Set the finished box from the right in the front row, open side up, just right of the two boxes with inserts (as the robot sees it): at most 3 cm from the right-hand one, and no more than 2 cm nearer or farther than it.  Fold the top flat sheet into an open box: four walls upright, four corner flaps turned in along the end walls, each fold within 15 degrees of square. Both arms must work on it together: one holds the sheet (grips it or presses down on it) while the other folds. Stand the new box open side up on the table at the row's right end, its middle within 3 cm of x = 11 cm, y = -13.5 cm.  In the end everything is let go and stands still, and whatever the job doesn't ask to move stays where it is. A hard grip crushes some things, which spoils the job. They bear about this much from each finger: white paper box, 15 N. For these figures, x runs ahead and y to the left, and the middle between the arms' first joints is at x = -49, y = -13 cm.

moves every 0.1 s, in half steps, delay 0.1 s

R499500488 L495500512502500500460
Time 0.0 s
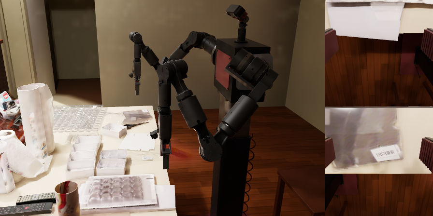C520 R460653728496600501488499599087e504622757 L504653504500600501491499600087e544626482

R498498478 L492502523504500500460
R497498472500500504500 L489502529506500501460e500484480
R497496470e493488507 L489502529506500501460e503478468
R499496470e491484513 L492502523504500500462
R496496476 L489502525504500500475
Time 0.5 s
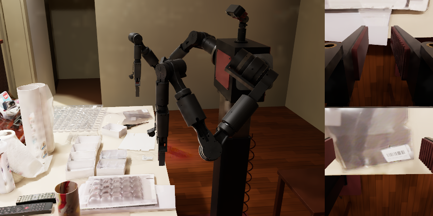C520 R461654721496600501490499599087e503622756 L501653509499600504491495599017e543624479

R497498474500498504500 L489502529506500499493e495484485
R497498472 L489502527e498480478
R499498472e491486505 L492502523504500500500
R499496472e489482511 L491502527
R496496476502498504500 L489502529506500501500
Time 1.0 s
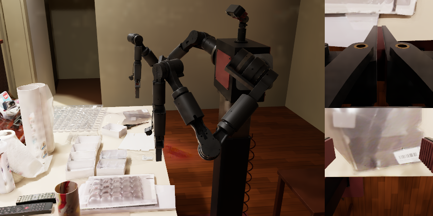C520 R461654714494600500489499599087e502620755 L498653515499600508491492599000e541621478

R497496472 L489502529506502501500e494492497
R499498470 L491502529506500501500e494490495
R497498470500498504500e490486503 L491500527506500499500
R497498472e489482509 L489500529
R496496476 L489502529504500500500
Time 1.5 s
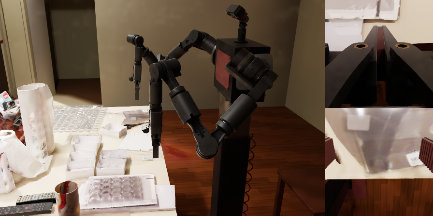C520 R461654707492600500489499599087e500618753 L494653522499599512491488599000e539620479

R499496474 L491502529506500501500
R499496472500500504500 L491502527506500501500
R497498472e490488499 L489502529506500501500
R497498472e488484501 L489502529
R497496474 L491502529506500499500
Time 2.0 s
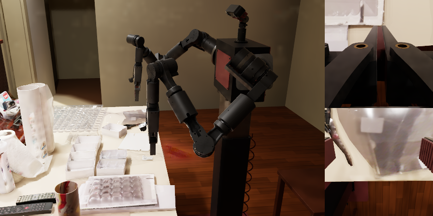C520 R461654699491600500489498599087e498616750 L491654529498599516492484598000e537621482

R499496472500498504500 L491502529506500499500
R499498470 L489502531506500501500
R499498472 L489500529
R497498472e488484495 L491500527506500501500
R497498472500500504500e488484497 L491502529506500501500
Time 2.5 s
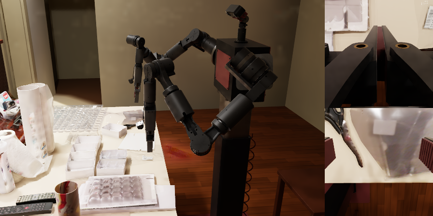C520 R461654692489599500488499599087e496615746 L488654535498598519492480598000e534621486

R497496474 L491502529506500499500
R499496472 L489502531
R499498470 L489502529506500501500
R497498470498500504500 L489500529506500501500
R497498470e493490489 L491500529506500501500
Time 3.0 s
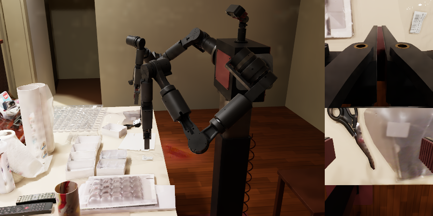C520 R461654685488599500489498599087e494613743 L485654542497597523492476597000e532622489

R499498474e491488489 L491500529
R499496474 L491502529506500499500
R497496474500500504500 L491502529506500499500
R497498470 L491502529506500501500
R499498470 L489500529
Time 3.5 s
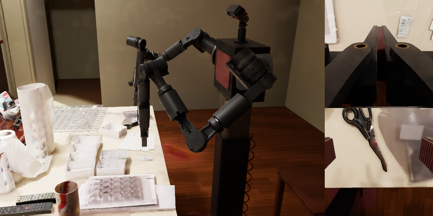C520 R461655678486599499489499599087e493612738 L481654549497596527492472596000e531622492

R499498470 L489502529506500499500
R497496472500500504500 L489502531506500499500
R497496472 L491502529506498501500
R499498472 L491500529
R499498472 L491502529506500499500
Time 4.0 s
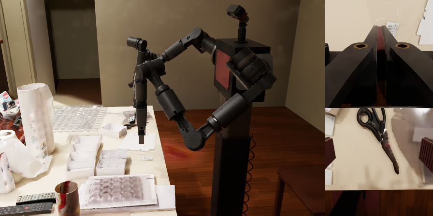C520 R461655671484599499489499599087e493612732 L478654556496595531492469595000e529622495

R499498472500500502500e493488485 L491500529506502499500
R497498470 L491500529506500501500
R497498472500498504500 L491502531
R499496472 L491502529506500499500
R499496472 L491500529506500499500
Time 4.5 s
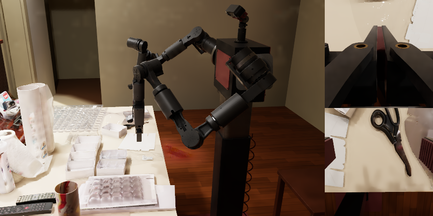C520 R461655662483598499489499599087e492610726 L474655563496594535492465593000e528622499

R497498470 L491502529506500501500
R497498472500500504500 L491502529
R497498472 L491502527506500499500
R499498472 L491500529506500499500
R499496470 L491500529506500499500
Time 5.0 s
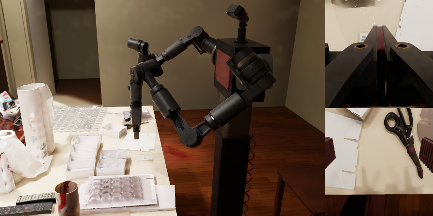C520 R461655656481598499489499599087e493609721 L472655569496592538492461592000e527622502

R497496472500500504500 L491500531
R497498472 L491502529506500501500
R499498472 L491502531506500501500
R499498470 L491502529506500499500
R497496472498500504500 L491500529
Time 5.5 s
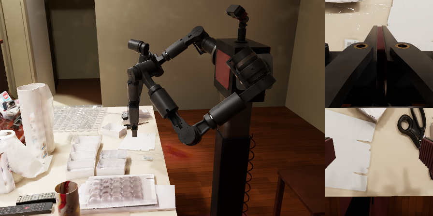C520 R461655648480598499489499599087e493608715 L468655576495591542492458590000e525622505

R497498472 L491500529506500501500
R499498472 L491500529506500501500
R499496472 L491502529506500499500
R497496472500500502500 L491502529506500499500
R497498470 L491500529
